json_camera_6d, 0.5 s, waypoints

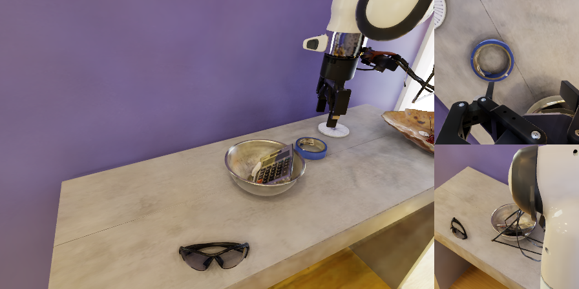R 288 -68 653, 0 85 53, -6 53 -84, 87. Camera 439, -2 -84 -53
{"arm": {"position": [0.288, -0.068, 0.653], "rotation": [0.998, 0.029, -0.053, -0.060, 0.532, -0.845], "gripper": 0.087}}

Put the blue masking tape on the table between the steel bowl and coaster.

{"arm": {"position": [0.297, -0.063, 0.649], "rotation": [0.997, 0.010, -0.079, -0.072, 0.538, -0.840], "gripper": 0.086}}
